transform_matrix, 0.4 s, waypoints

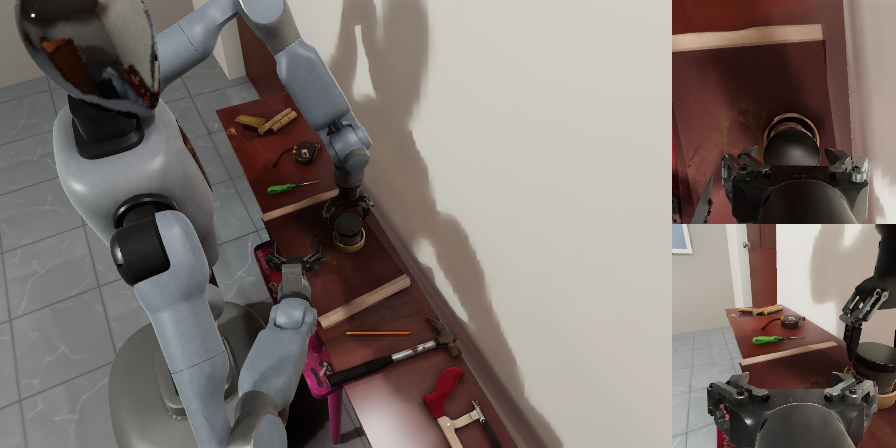R 289 10 87, 32 88 -35, 94 -35 -1, 103. L 441 13 82, 1 -1 -100, 100 -9 1, 88. Camera 82 -748 1201, 23 55 -80, 92 -40 0
right matrix: 0.125 0.938 0.323 0.289 0.324 -0.346 0.880 0.010 0.938 -0.005 -0.348 0.087; gripper: 0.103
left matrix: 0.088 0.996 0.006 0.441 0.996 -0.088 -0.006 0.013 -0.005 0.007 -1.000 0.082; gripper: 0.088

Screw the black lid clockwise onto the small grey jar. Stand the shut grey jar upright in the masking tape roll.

right matrix: 0.125 0.938 0.323 0.289 0.324 -0.346 0.880 0.010 0.938 -0.005 -0.348 0.086
left matrix: 0.089 0.996 0.003 0.440 0.996 -0.089 -0.005 0.013 -0.005 0.004 -1.000 0.098; gripper: 0.095
